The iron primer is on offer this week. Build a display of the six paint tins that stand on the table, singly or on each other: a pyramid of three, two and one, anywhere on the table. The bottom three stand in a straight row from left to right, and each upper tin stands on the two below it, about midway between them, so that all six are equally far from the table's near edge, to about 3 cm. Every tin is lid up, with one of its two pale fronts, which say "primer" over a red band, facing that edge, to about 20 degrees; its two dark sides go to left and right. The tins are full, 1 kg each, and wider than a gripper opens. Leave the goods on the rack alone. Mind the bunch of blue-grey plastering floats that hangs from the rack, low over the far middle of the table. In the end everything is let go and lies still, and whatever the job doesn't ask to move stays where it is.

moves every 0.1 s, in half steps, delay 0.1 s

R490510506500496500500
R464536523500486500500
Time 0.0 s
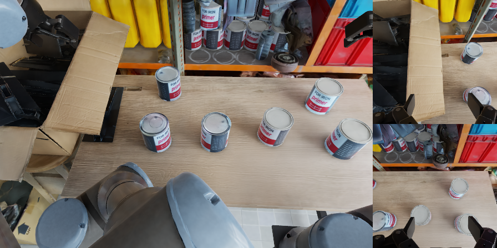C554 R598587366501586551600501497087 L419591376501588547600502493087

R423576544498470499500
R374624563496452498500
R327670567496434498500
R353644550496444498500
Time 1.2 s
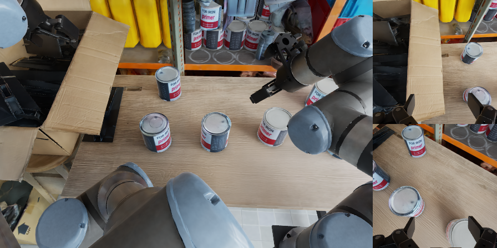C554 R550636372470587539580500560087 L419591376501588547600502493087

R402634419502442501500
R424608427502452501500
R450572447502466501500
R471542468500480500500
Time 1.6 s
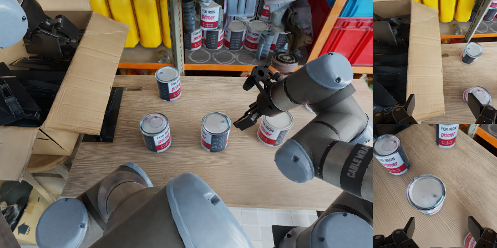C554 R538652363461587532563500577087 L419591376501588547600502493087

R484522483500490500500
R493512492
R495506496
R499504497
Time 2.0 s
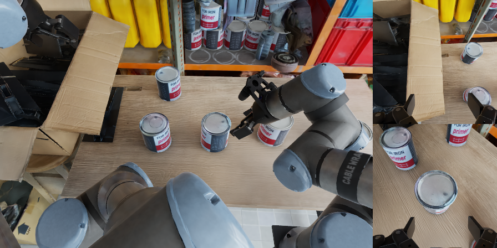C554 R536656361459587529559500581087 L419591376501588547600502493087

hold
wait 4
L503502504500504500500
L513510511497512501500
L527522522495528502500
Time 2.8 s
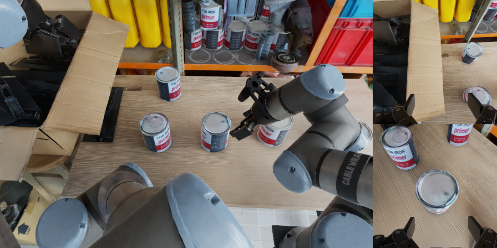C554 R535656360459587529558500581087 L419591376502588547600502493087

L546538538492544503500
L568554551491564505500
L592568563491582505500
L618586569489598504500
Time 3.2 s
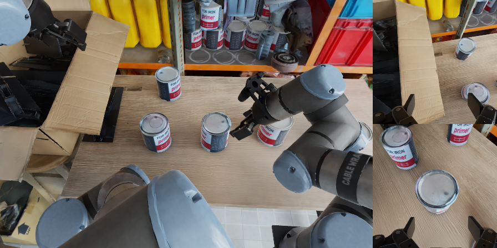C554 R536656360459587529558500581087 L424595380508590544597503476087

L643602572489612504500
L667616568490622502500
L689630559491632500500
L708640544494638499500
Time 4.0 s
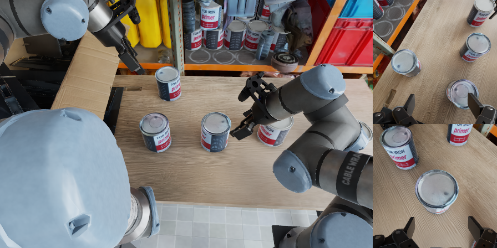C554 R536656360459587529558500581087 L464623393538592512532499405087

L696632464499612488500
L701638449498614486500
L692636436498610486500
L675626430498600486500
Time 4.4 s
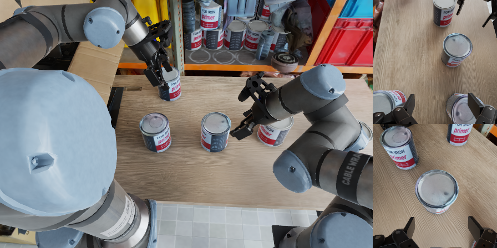C554 R536656360459587529558500581087 L486638390542590493487498401087

L651610429498588486500
L620590436497570488500
L586566451498552490500
L556542467499534493500
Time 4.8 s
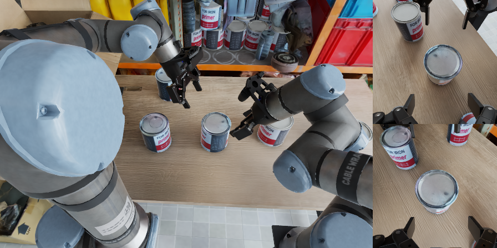C554 R536656360459587529558500581087 L505652381541588476451499413087

L531524482500520496500
L518512491501510498500
L509506495
L504502500
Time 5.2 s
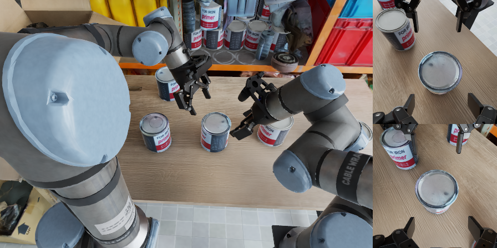C554 R536656360459587529558500581087 L510656378540587471442500418087

hold
hold
hold
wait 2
R495510502500500500488 L497510501500500500488
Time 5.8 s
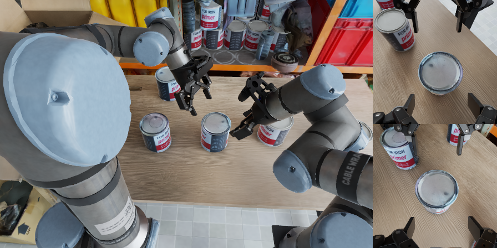C554 R536656360459587529558500581087 L511656378540587471442500419087

R488522501500500500488 L493522501498500499488
R484532501500500500488 L490532502498500499488
R484542501 L491542500
R485546504500500500494 L494544499500500500495
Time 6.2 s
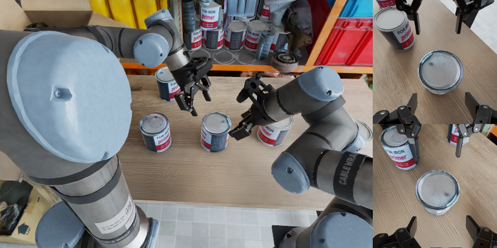C554 R534658361459586529558500581079 L510658378540587471441500419077

R487546505 L497546496
R487548505 L501548494
R488548505 L504548493
R488548505 L506548492
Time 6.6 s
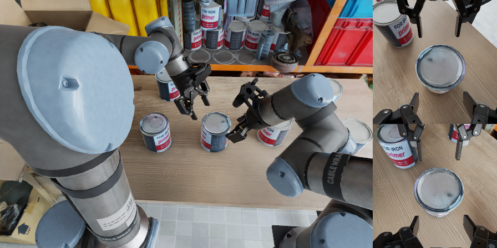C554 R533663361459586529558500581075 L510664378540587471441500419075

R490548506 L509548491
R490550506 L510548489
R490548506 L510548489
R491540505 L509540491
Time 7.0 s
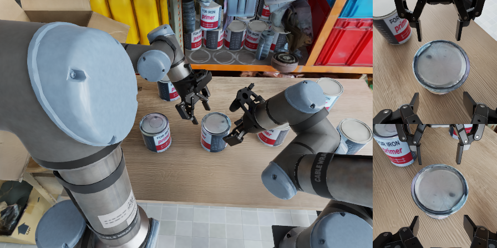C554 R531669362459586529558500581076 L511669378540587471441500419075

R494530504 L506530492
R491520505 L509520491
R488514507 L512514488
R487510509 L515508487
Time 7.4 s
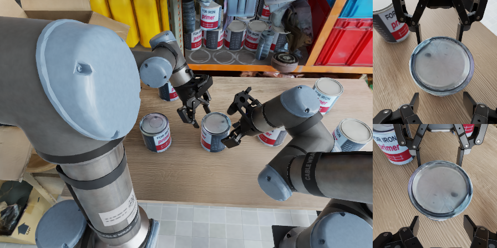C554 R530673363459586529558500581076 L512673377540587471441500419075

R486504511 L515504487
R486500511 L512502488
R488498510 L512502488
R489496508 L510500489498498499500
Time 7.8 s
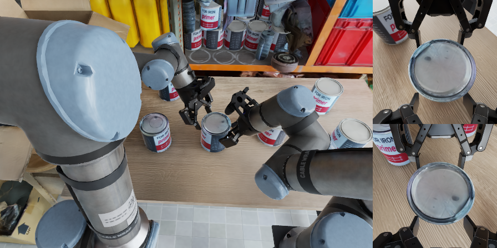C554 R529674364459586529558500581076 L513674376540587471441500419075

R490494506502500501500 L509500491
R493492505 L506496492
R494490504 L505494494499500497500
R494486504 L505490494
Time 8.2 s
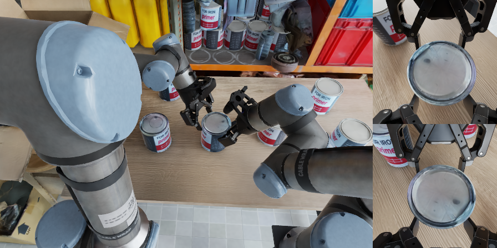C554 R528673364459586529558500581076 L514674375540587471442500419075

R494482504 L506486492
R494474504 L506480492
R493468505 L505474494
R493460505 L505466494
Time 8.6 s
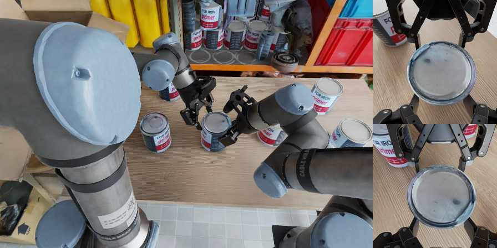C554 R528672364460587529558500581076 L514673375540587471442500419075

R493454505 L505462494
R493450505 L506456492
R493446505503498504500 L506452492
R493454505 L506460492
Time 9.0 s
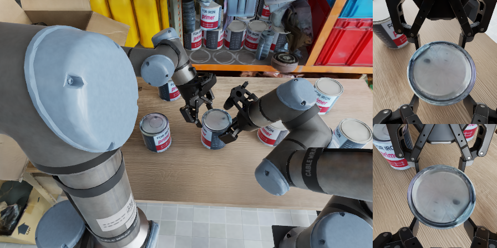C554 R528668364460587529558500581076 L514669375540587471442500419075

R493464505 L506470492
R493474505 L506482492
R493482505 L506490492
R493486505 L506494492
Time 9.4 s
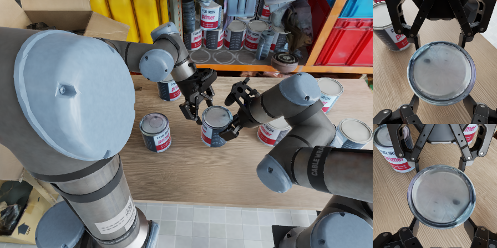C554 R528665364459586529558500581076 L514665375541587471442500419075

R493488505 L506496492
R493488505 L506496492
R493488505 L506496492
R493488505 L506496492
R493490505 L506496492
R493490505 L506498492
R493490505 L506498492
R493490505 L506498492
R493490505 L506498492
R493490505 L506498492
R495490506503494504500 L509498491496494498500
R499490506503488504500 L511496487496490498500
R504490506501478503500 L514496485496478498500
R507490508502470501500 L516496481497470496500
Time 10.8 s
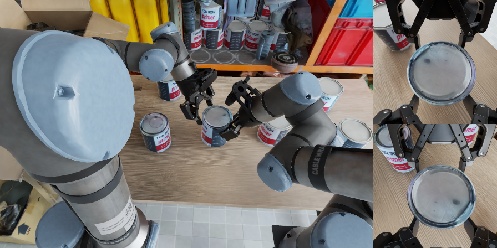C554 R528664364458586529556500583076 L514665375541587472443500418075

R514492507502456501500 L520496477499458497500
R521492508502446501500 L525496472499448497500
R525494508501440503500 L528494469499440497500
R525494508501434503500 L532494467499436497500
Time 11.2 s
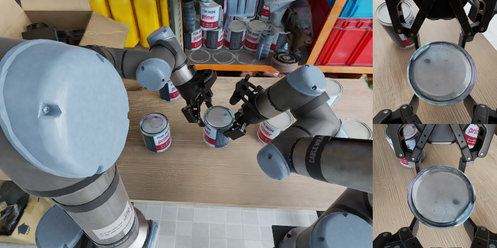C554 R531664365455587522543500590076 L515665373545587478457500410076

R525494508501432503500 L535492466500434496500
R525494508501432503500 L535492466500434496500
R523494507500432504500 L536490467500434496500
R523496507500432504500 L538490467502434496500
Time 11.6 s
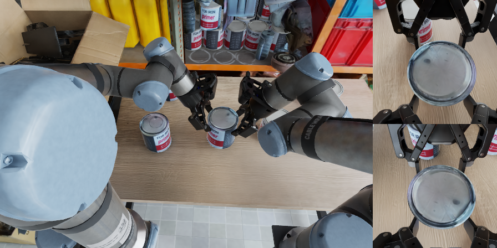C554 R535664366451587509516499599076 L518665369549587491483500401076

R522496506498432504500 L540490468502432496500
R520498505498432504500 L542490469502432496500
R518498504498432504500 L543488472502432496500
R518498504498432504500 L543488472502432496500
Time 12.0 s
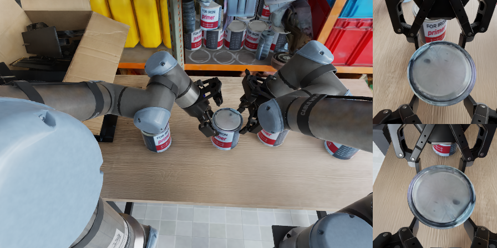C554 R538664367451587495488499599076 L521665366549587505511500401076

R517498502498432504500 L544488473502432496500
R517500502499432502500 L547488476502432496500
R513512500499442502500 L543500481502442496500
R508524497497452501500 L537512487504452495500
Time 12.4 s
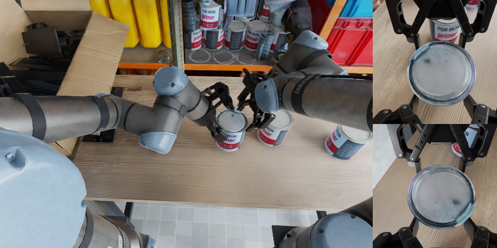C554 R541664368454587481461499592076 L525665362546587519538500408076

R504532497496460503500 L530520493504462495500
R502536496497474501500 L523524498504474497500
R498534495497484501500 L519524503504484497500
R496530494497490501500 L513520504504492497500
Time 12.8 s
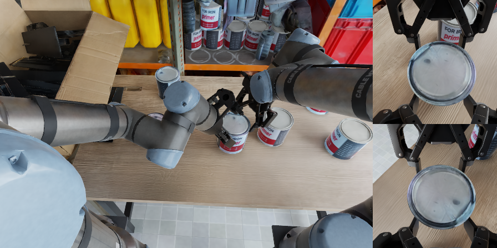C554 R543667369458587474446499584077 L528668360542587527554500416076

R495528493 L511516505504496497500
R493524492 L508514506
R493522492 L508514506
R493518492 L506508505
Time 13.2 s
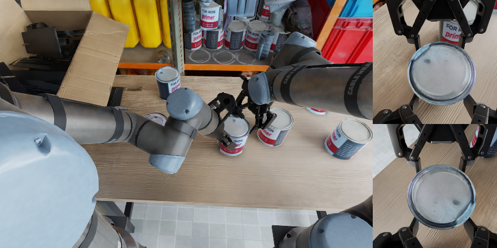C554 R543671369459587472444499583077 L529671359541586528556500417076

R493514492 L505506507
R493510492 L505502507
R493508492 L507500508
R495506493 L505500504
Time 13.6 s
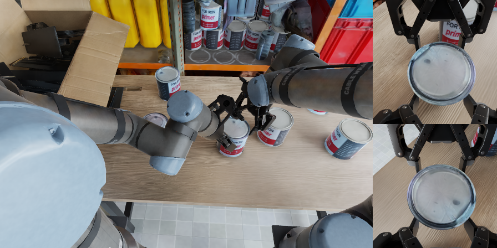C554 R543673369459587472443500582077 L529673359541586528556500417076

R496506494 L503502504501500498500
R500504496 L499504502500500500500
R503504499500500500500 L496506498
R510502503 L488502492497498501500
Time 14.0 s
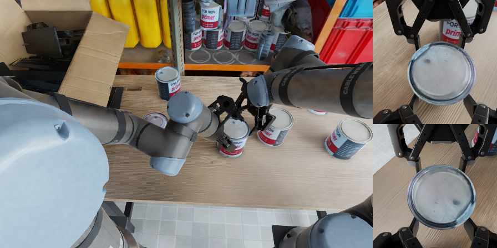C554 R543673369459587472443499582077 L529673359542586528556500417076

R516500508 L481500489
R518490509 L479488488
R519478511 L480478486
R515468510 L484468488
